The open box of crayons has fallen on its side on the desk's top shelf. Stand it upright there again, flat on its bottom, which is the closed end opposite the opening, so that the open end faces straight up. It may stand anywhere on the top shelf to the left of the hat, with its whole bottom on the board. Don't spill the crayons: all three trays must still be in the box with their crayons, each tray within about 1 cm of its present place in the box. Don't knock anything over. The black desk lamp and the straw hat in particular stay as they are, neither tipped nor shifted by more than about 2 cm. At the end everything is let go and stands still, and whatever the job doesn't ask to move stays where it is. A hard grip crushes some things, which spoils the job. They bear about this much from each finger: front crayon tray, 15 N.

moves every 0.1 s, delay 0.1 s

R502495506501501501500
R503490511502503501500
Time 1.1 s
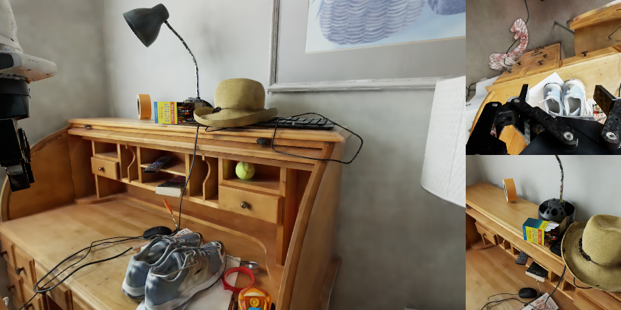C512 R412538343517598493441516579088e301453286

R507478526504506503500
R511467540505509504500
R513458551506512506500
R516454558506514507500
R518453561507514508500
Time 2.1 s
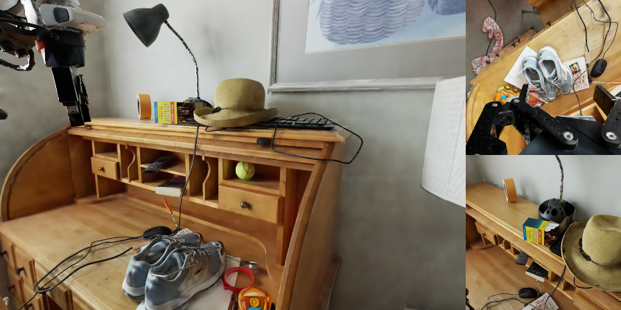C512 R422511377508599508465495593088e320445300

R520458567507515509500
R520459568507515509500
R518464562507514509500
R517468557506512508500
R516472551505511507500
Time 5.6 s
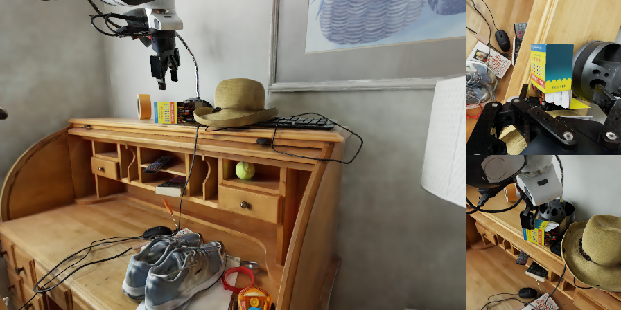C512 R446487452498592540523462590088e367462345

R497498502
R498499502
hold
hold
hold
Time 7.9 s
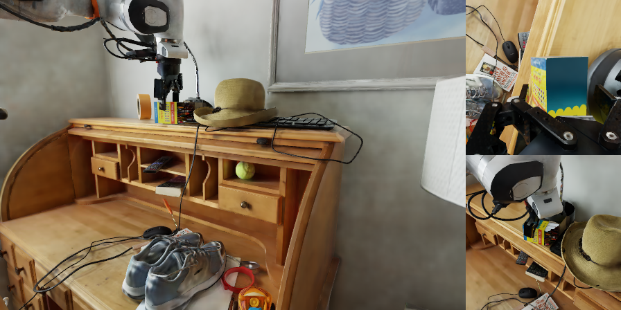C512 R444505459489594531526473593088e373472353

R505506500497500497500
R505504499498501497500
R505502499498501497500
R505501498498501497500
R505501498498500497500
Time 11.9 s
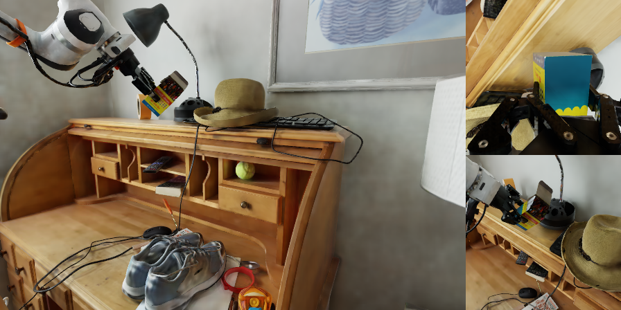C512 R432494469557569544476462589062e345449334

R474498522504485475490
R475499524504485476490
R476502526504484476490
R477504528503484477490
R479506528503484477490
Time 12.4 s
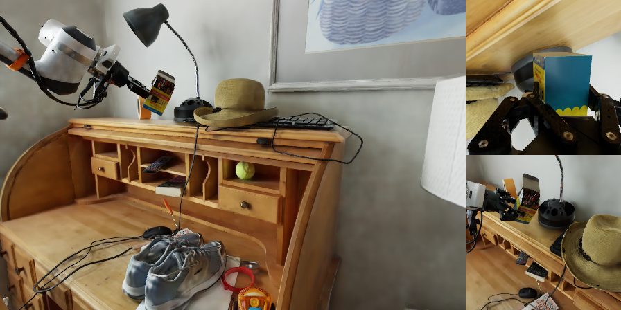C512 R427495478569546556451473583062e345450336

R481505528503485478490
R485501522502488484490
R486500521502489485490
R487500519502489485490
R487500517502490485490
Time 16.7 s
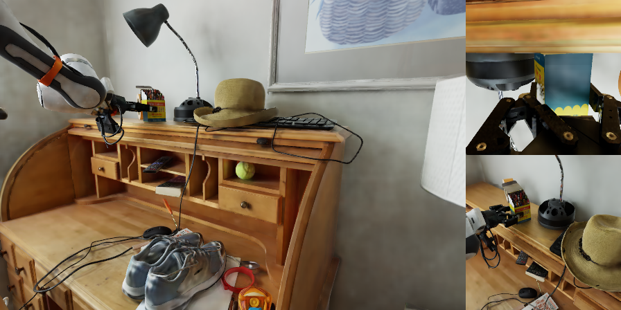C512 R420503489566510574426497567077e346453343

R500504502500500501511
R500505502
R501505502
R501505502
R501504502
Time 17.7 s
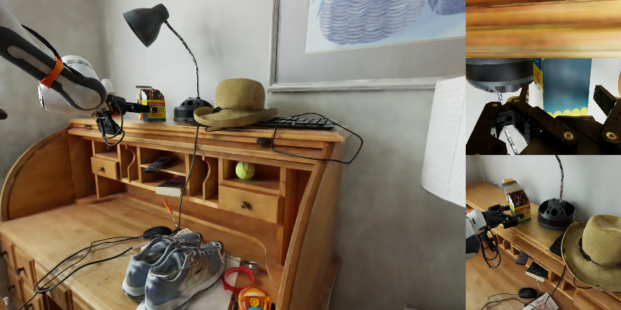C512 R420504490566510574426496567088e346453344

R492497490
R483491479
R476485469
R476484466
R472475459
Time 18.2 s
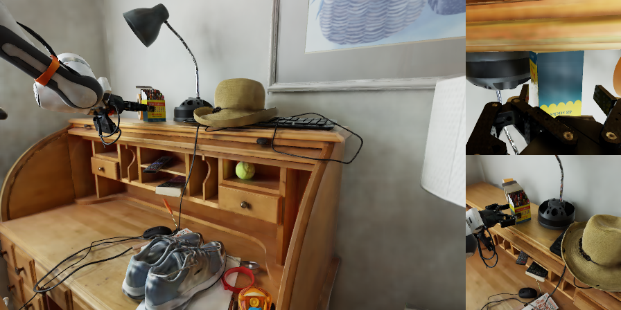C512 R416502488565510575425495566088e344451340

R469468454
R471470456
R474474460497500498500
R482486469497500498500
R489496477497500498500
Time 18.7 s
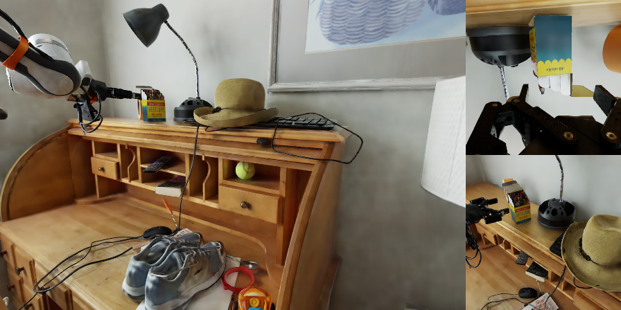C512 R408490478566509575425494566088e339447330

R493502484497501499500
R494504488497501499500
R495503489497501499500
R495502490497500499500
R496500491
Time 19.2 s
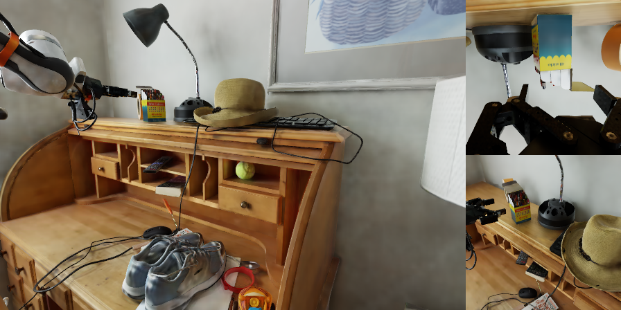C512 R407491476566510574426495567088e337446326

R498499493
R499499495
R500500497
hold
R501501501
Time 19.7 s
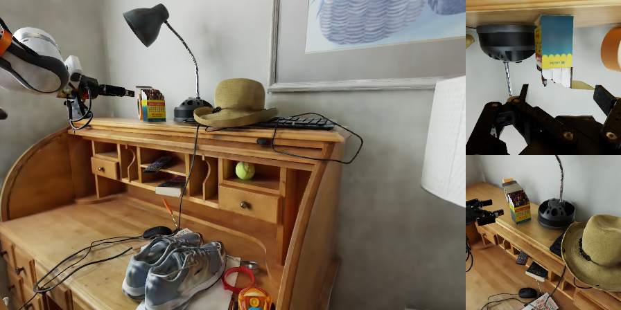C512 R406491474566511574426497567088e336445324

R501501502
R501501502
R500500503
R500500503
R500500503
R501500503
R501500502
R501500502
R501500502
R501500502
R501500502
R501500502
R501500502
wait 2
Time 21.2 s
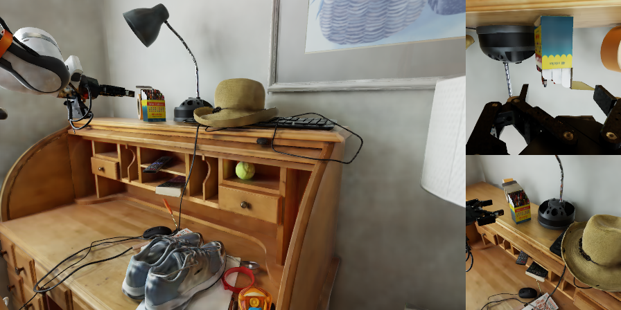C512 R406491474566511574426496567088e336445324

hold
hold
hold
hold
hold
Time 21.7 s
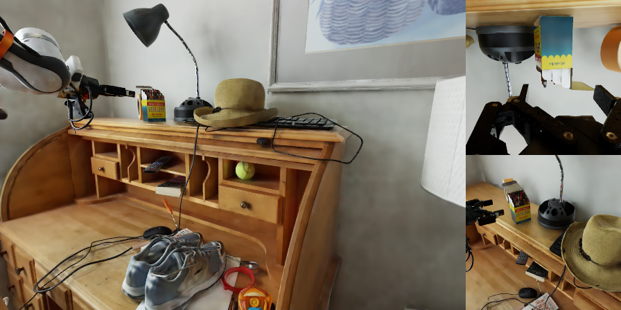C512 R406491474566511574425496567088e336445325

done
